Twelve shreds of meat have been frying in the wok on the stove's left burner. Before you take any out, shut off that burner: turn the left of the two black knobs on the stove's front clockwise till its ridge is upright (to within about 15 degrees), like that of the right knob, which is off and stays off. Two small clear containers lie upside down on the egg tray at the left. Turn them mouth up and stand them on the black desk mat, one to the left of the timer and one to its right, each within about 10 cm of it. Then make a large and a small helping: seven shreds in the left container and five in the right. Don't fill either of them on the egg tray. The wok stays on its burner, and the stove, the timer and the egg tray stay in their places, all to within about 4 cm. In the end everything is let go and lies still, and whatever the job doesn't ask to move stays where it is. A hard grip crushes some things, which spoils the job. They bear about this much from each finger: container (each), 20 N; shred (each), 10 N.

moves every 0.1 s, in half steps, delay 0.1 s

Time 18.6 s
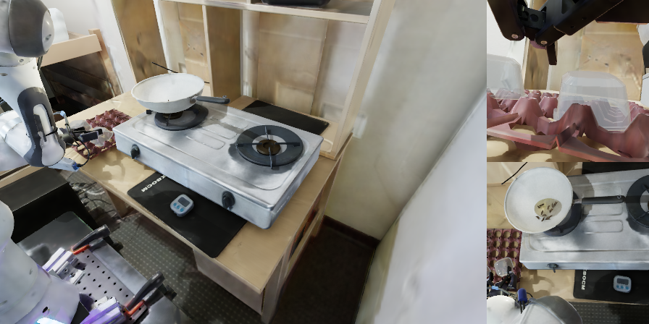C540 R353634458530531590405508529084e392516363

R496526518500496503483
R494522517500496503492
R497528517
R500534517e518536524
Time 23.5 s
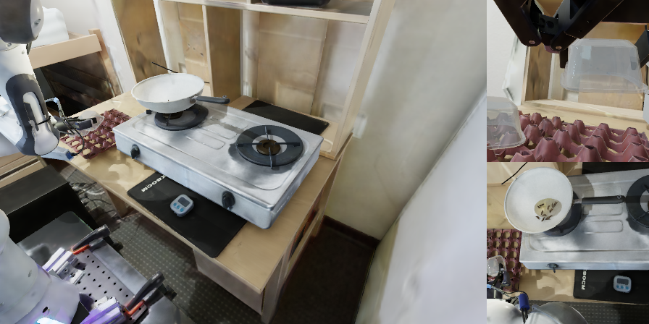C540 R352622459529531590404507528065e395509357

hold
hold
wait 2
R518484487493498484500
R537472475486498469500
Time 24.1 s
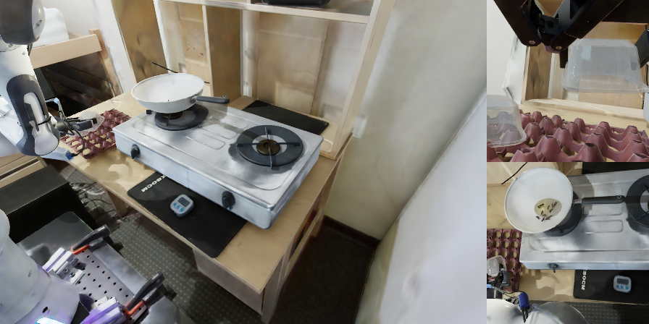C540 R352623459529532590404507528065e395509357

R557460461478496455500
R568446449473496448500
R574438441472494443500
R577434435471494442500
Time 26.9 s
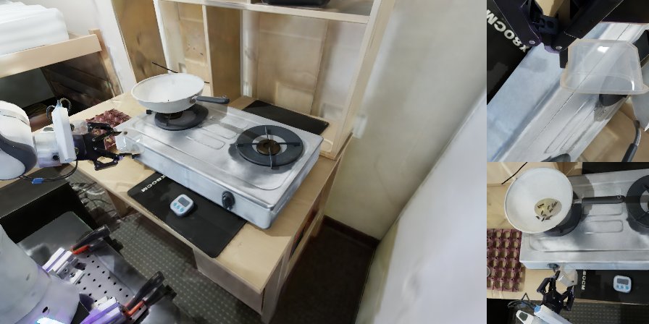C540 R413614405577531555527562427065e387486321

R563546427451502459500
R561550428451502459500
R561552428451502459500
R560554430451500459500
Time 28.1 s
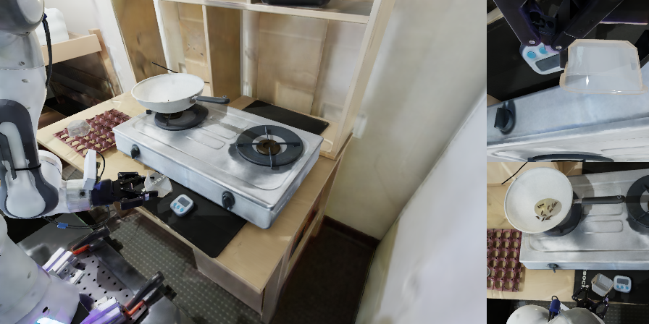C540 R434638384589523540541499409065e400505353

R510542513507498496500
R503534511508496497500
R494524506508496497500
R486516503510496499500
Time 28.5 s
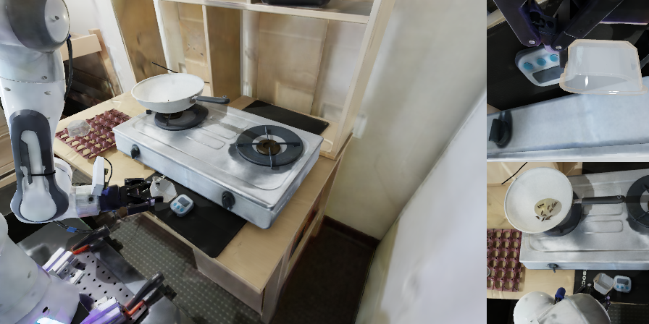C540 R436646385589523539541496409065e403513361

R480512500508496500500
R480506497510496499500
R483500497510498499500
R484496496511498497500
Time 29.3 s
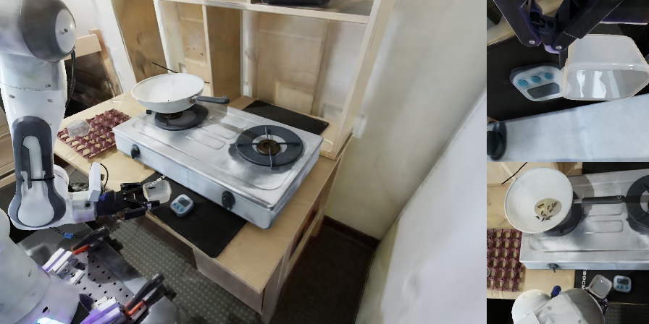C540 R432650385588524541543497410065e402518364

R499486499508502497500
R500486497508502497500
R497488497508500497500
R499492499507500499500
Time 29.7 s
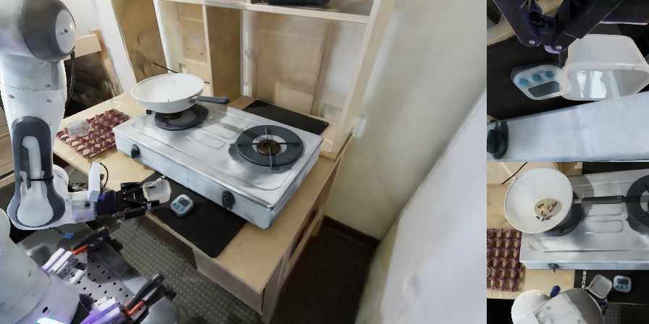C540 R432649385589522541542498409065e401518364

R499496499
hold
hold
hold
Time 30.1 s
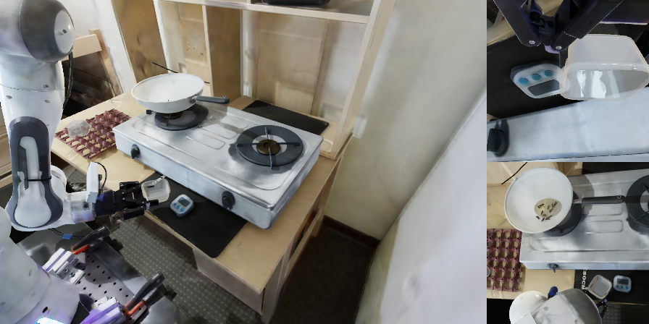C540 R432648385589521541542500409065e400518365

hold
hold
R501500499499500501520
R501500499499500501520
R501500499499500501517
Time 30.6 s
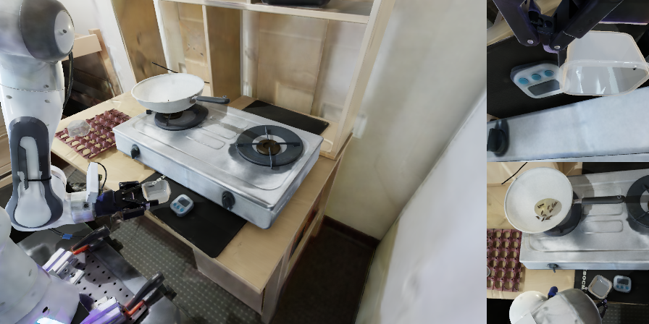C540 R432648385589521541542500409072e400518365

R501500499499500501508
hold
hold
R482492490
R462484481
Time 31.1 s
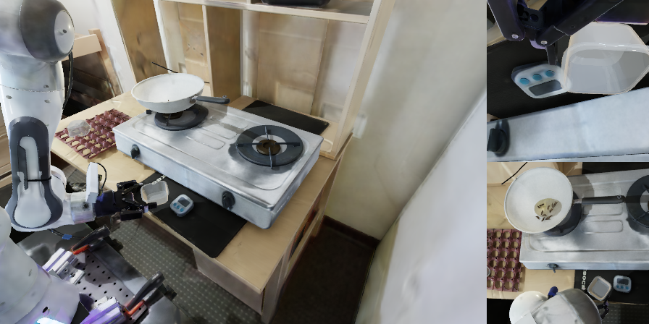C540 R432648384589521541542500409085e400518365

R442470473
R431458473
R442424481
R458394488503496497500
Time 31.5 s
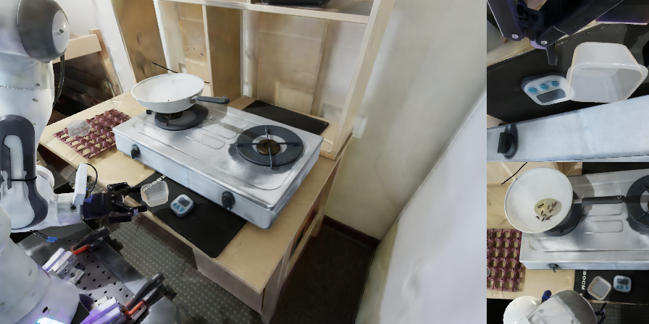C540 R424647380589523539541499409085e398516363

R465378513510496504500
R466372531515496513500
R454402554525496528500
R446430568531496537500e463392351
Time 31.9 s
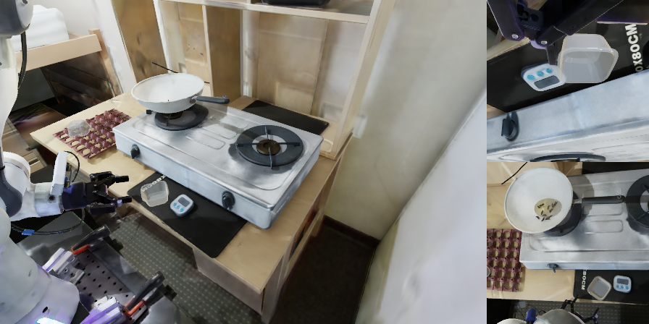C540 R417634381588524541541507409085e393504352

R437460573535494544500
R430482575539496548500
R422496575541496553500
R415504582541496553500
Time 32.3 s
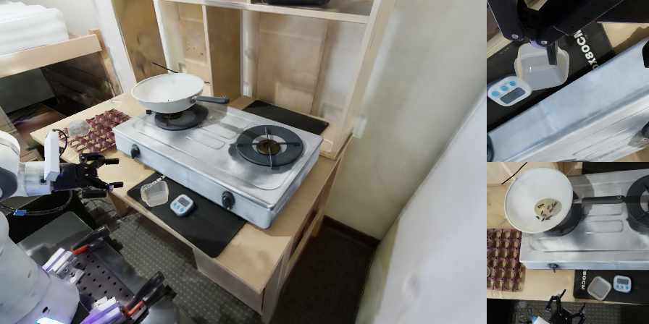C540 R408628390581534547538531413085e390493337

R412506587541496555500
R412506590541498555500
R412506590539498557500
R410504589536500557500
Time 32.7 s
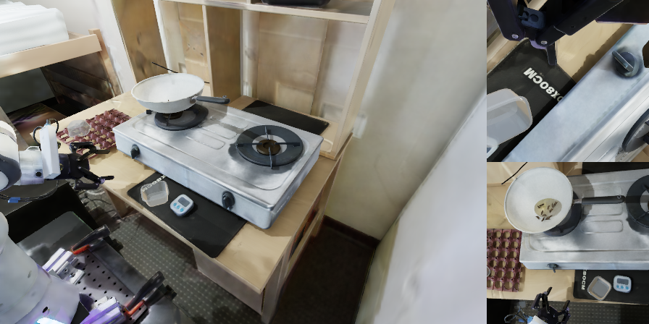C540 R396629401571544556526557422085e389491334

R409502587535500558500
R408500586535502558500
R406500584534502560500
R405500583532502561500
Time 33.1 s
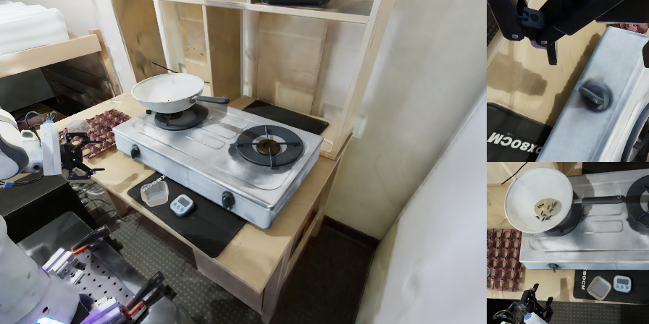C540 R384629412559550563506575434085e389491334

R403504582529502561500
R405506580528504562500
R406508582525504562500
R406508582524504564500
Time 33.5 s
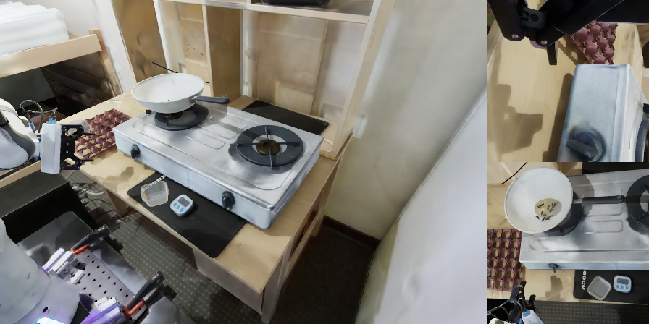C540 R371628422545554571481583448085e390492335

R408508580522504565500
R409506579521506567500
R411506577519506565500
R411504577518506567500
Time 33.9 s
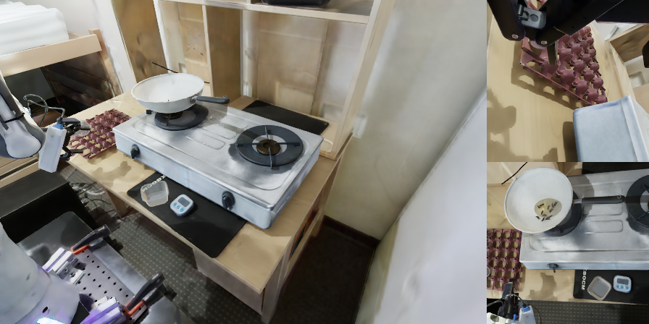C540 R360627432531556577454579460085e393494340

R413504577515504567500
R418502576515504567500e531540554
R423502576512506567500e534542554
R425502575512506567500
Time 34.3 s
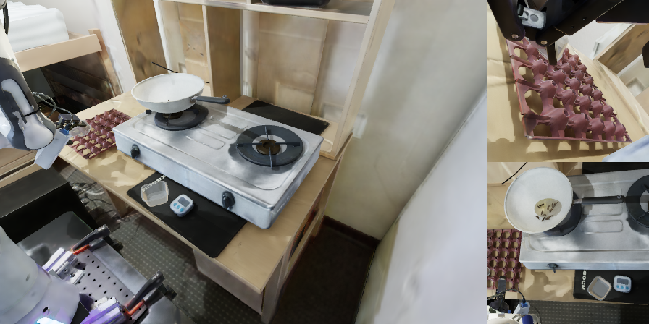C540 R349626442516556581429564470085e397498345

R428502575511504568500
R429502573511504568500
R432502573508504568500
R432500573508504568500
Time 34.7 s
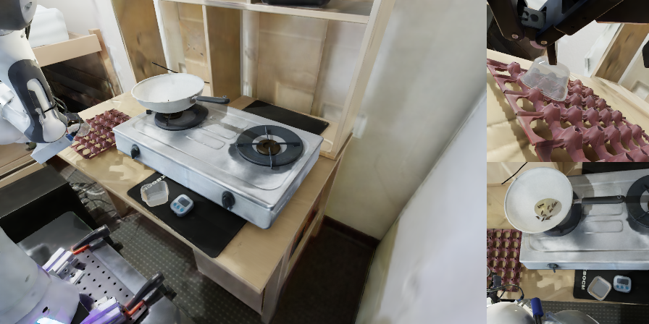C540 R340625451502552585411539478085e401503351

R436500569507504564500
R442500563505502559500
R453504552504500547500
R464504541503500534500
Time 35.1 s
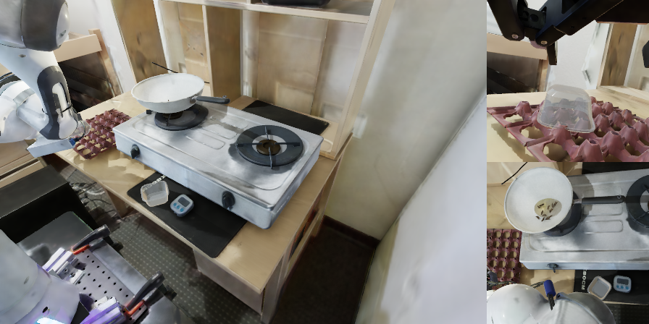C540 R332624459490547588402512483085e406510357

R474504528501498521500
R482502518501496513500
R486500514501496507500
R490498510
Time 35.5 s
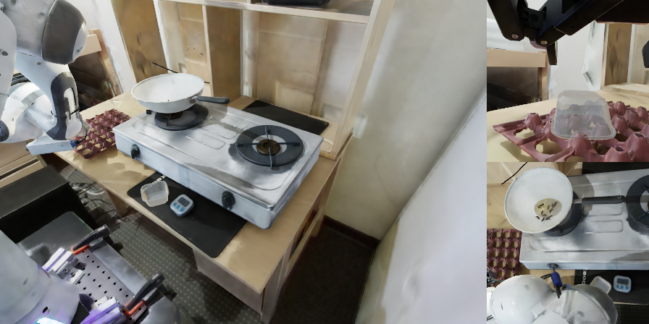C540 R329625462486545588401501484085e409515361

R491498508
R491498508
R494500508
R497502506
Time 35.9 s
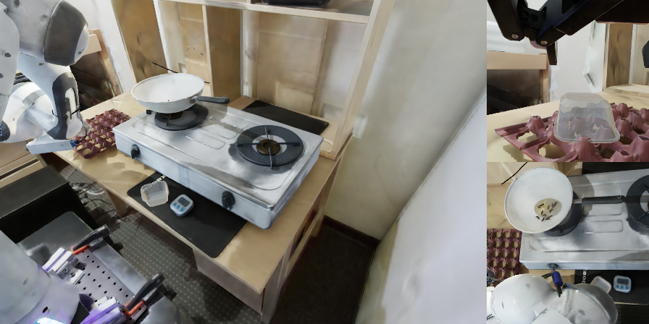C540 R328624463485544589401500484085e410516361

R499502501
hold
hold
hold
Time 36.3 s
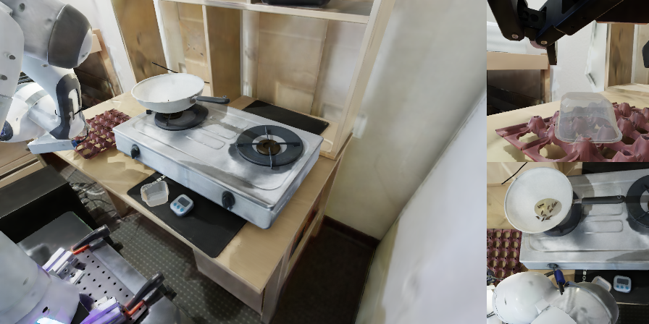C540 R328624464484544588402499483085e411517362

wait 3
R496514510
R491528520500498500500
R487542530
R484554535499496501500
R481556538
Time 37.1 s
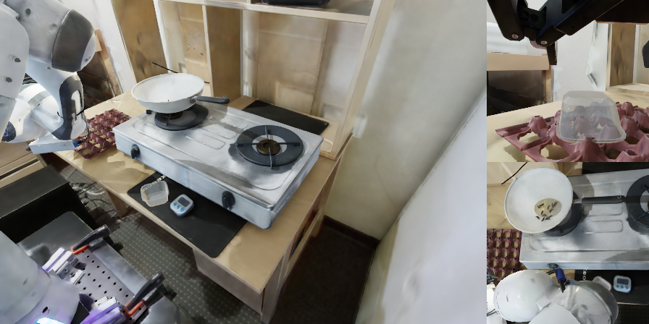C540 R328626466483544588402498482085e411519363

R481552538
R481544538
R483538537
R484530532e467526521
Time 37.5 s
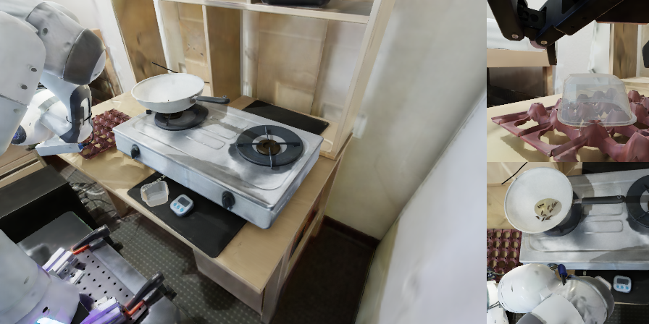C540 R326632470482544588402496481085e411526367

R486526528e466518517
R487518518500498497480
R489512511501498499480
R491508508501498499483
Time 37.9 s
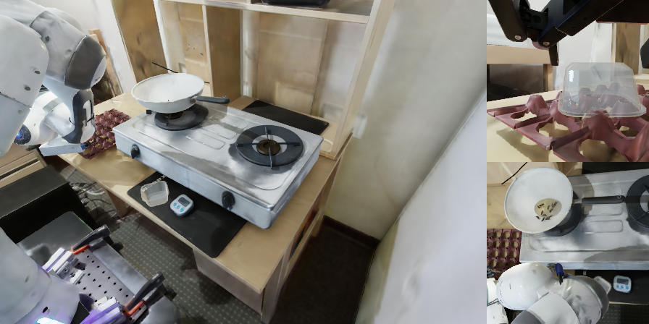C540 R325635473482545588402497481077e409529369

R494506506501500499492
R496514504
R496522501
R496528501e473502507
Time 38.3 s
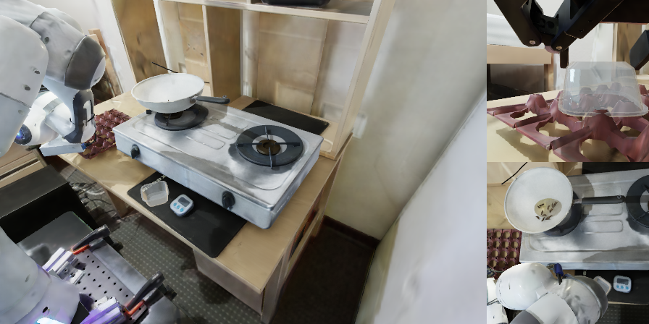C540 R325635474481545588402498480065e408529370

R499530501e473504507
R500528503
R497524503
R500524503
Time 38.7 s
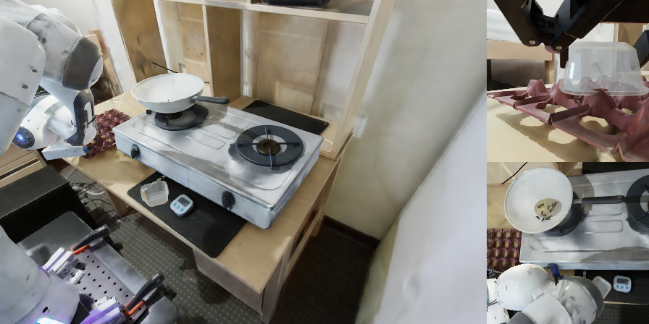C540 R325639473481545587402498480065e406530371

R501528501
R500528500
R501526499e482508507
R501526499e480506506
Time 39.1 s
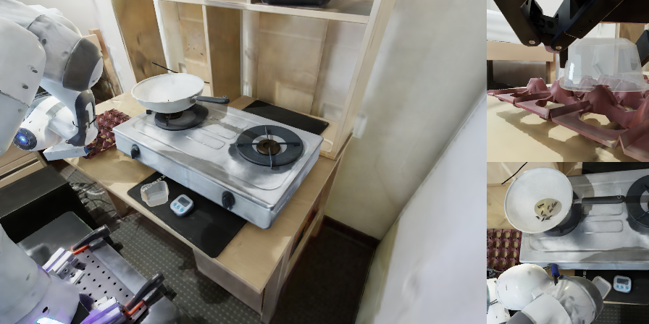C540 R325640474480544588402498479065e406531371

R501524499
R501504499
R500484497
R500464497
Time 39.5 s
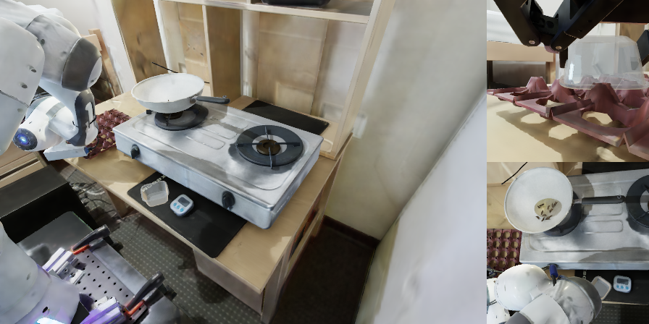C540 R325640474480544588402498479065e405531371

R499446499
R500424494
R503410489
R507412482
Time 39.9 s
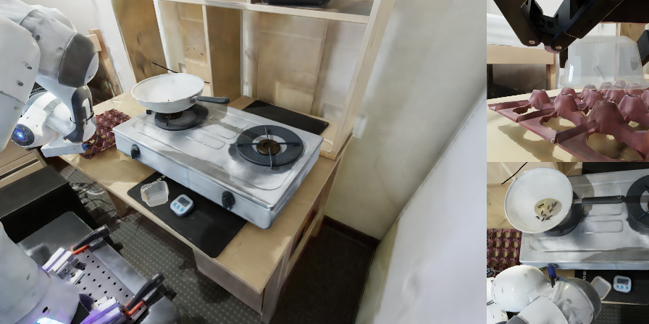C540 R323635475480544588402497479065e405528370

R511418475
R517436472
R520450472
R520466475
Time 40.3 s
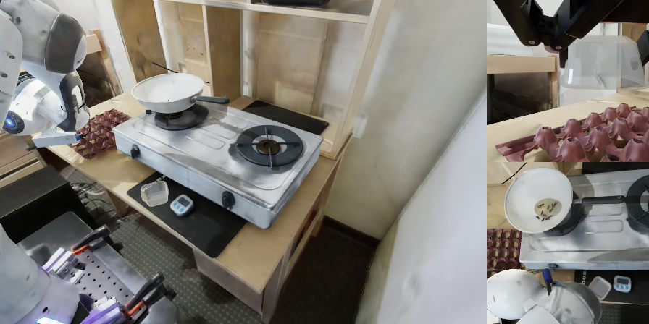C540 R322625475479543588402496479065e404521366

R520476477
R517484480
R516488482
R514490483
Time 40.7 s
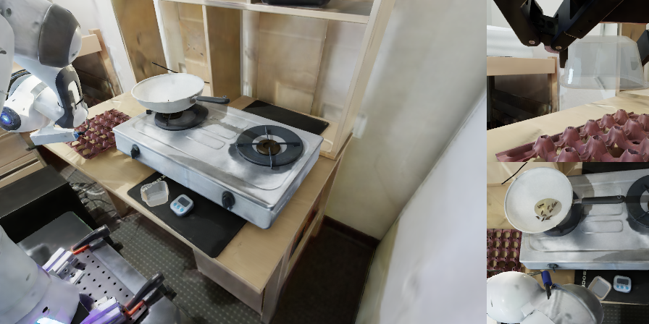C540 R323622473480543588402497479065e404518364

R513490485
R514490486
R514490486
R513490487
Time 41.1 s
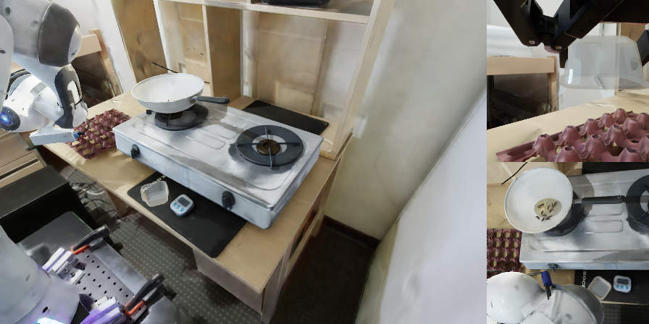C540 R323622473480543588402497479065e404518364

R509492492
R506494494
hold
hold
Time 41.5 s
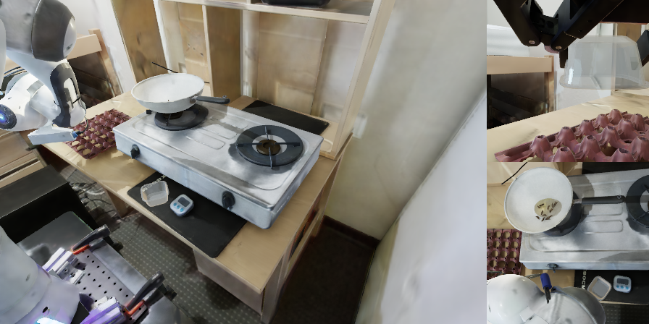C540 R325620471482544588402497481065e403515362

R499504504
R499504504
R499504504
R499504504
R499504504
R499504504
R499504504
R499504504
R499504504
R499504504
R499502504
R499500504
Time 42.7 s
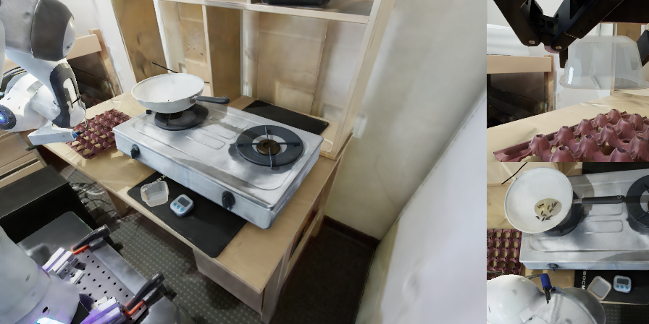C540 R325621471482544588402498481065e404515362

R497500503
R497498503
hold
hold
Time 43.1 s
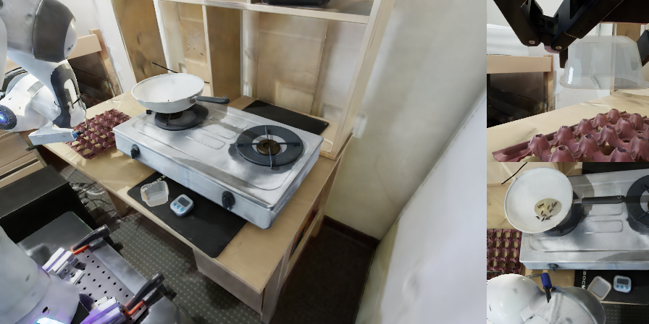C540 R325621472482544588402498481065e404515362

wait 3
R523494480496514501500
R548488461492530503500
R580478435487548504500
R605464410486560503500
R625452396486566503500
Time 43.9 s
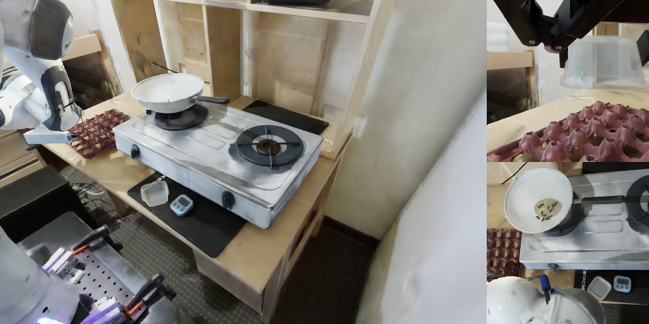C540 R330621469494549587400493497065e403513360

R636444388487570501500
R645442385489572503500
R649442383490574504500
R652444383491574506500
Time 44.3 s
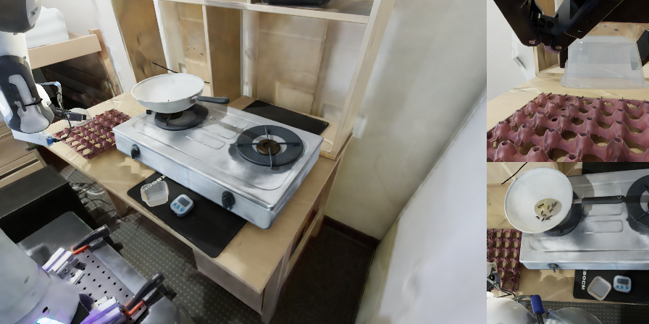C540 R346617455521559578405492532065e400501349

R653444385494574508500
R655442389496574510500
R653442390497574511500
R650444393499570516500
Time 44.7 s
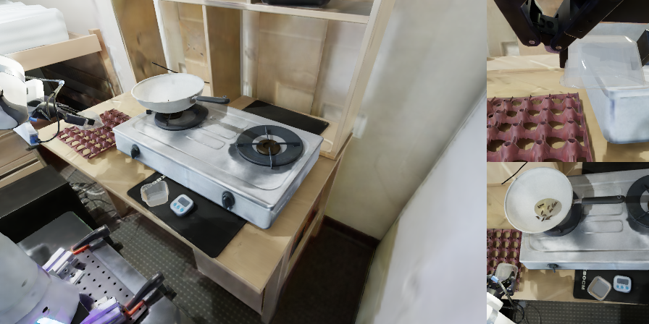C540 R363613442542567562421493561065e397492336

R648444396500566517500
R649442403504560518500
R650440407507556521500
R650442410511554526500
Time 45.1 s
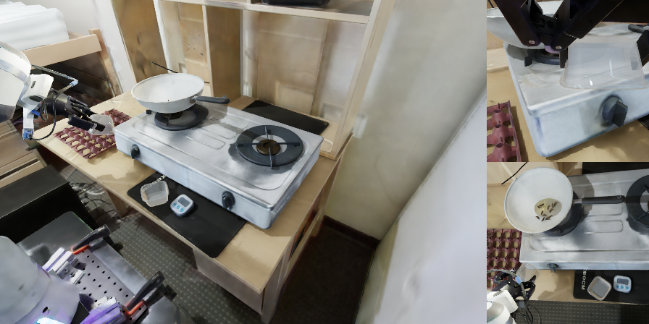C540 R386608426553576537451491587065e386485317

R650444410514552528500
R643454409514550534500
R632466406513548541500
R619482404511546551500
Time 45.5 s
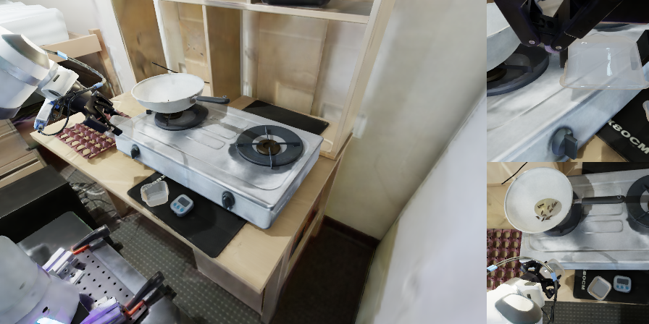C540 R409604413549584523479486597065e379484301

R609494406510544555500
R597508410510540561500
R584520414507536564500
R573528420508534565500
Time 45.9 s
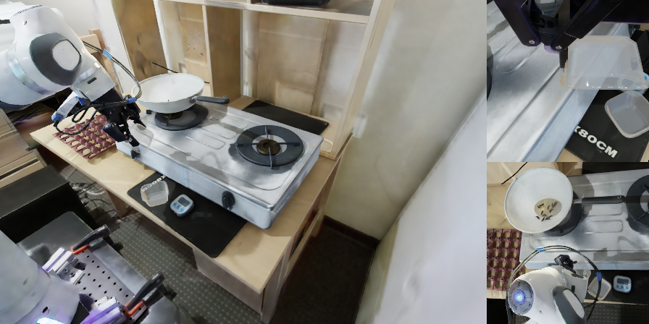C540 R427605399528595513507484599065e383484292

R564534423507532567500
R557538427510532567500
R554542432512534567500
R553542439518536564500
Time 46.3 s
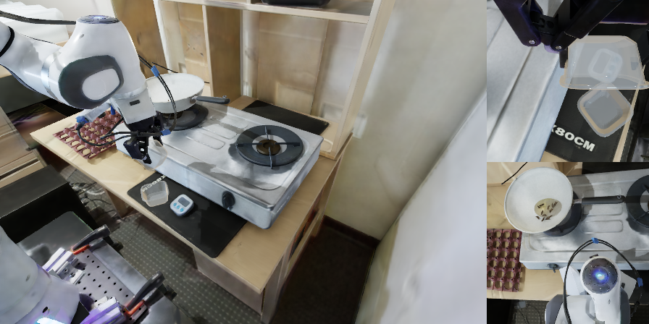C540 R438611386496599514528487595065e392483290

R553538445522540562500e554500529
R553532454528544557500e549502533
R555528459531546551500
R560526461534548545500
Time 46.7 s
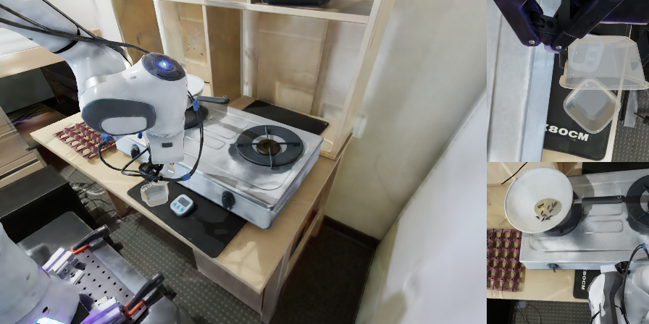C540 R445618376470591529549489586065e400483292

R560526461537550543500
R558522462539552540500
R557522464541554536500
R557520464541554533500
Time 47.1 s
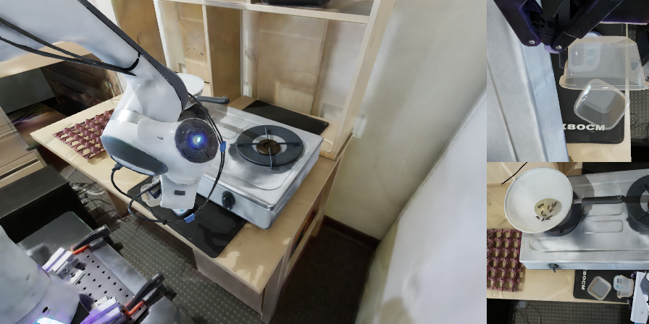C540 R451622370462574555571486569065e406484297

R555522465542556531500
R555524465541556530500
R555526462541556530500
R555530459539554531500
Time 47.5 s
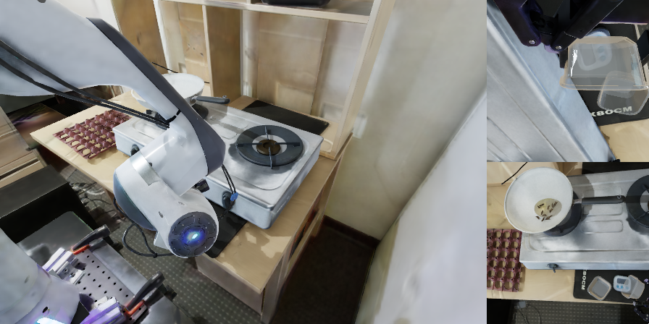C540 R456623367468555577587485547065e413486305

R555534456539554531500
R551550461537552531500
R547564468534548528500
R531578486525534523500
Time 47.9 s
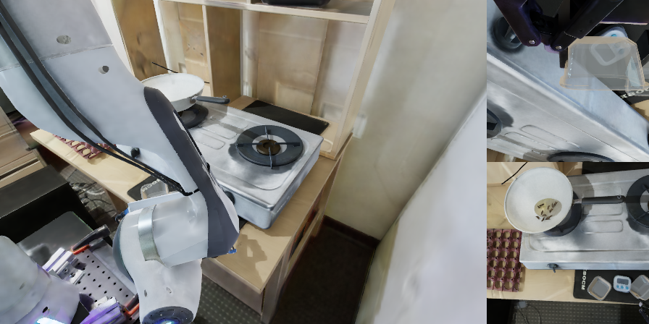C540 R463626361489530595599492514065e429495320

R518588502515520518500
R511584514507508513500
R507576521504502510500
R508560520503500506500
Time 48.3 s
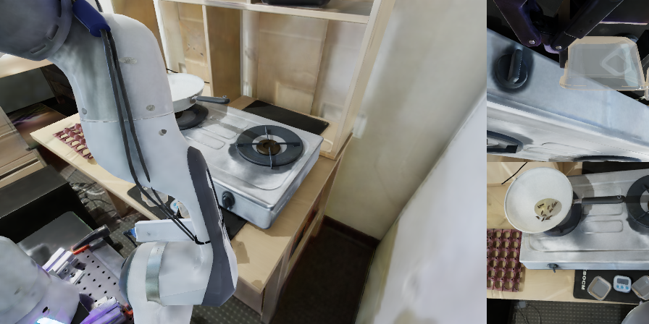C540 R465638362498522598600497503065e444510329

R510548513503502506500
R510538501503504506500
R510530493503504506500
R510520482503504506500
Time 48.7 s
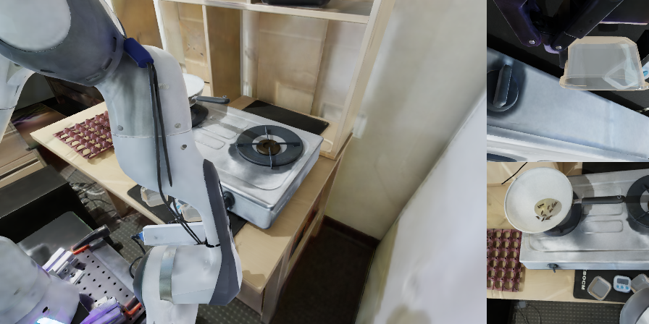C540 R465645365497522598600498504065e449518334

R509518475501504504500
R507518473500504506500
R504516473500502506500
R503512480500500506500
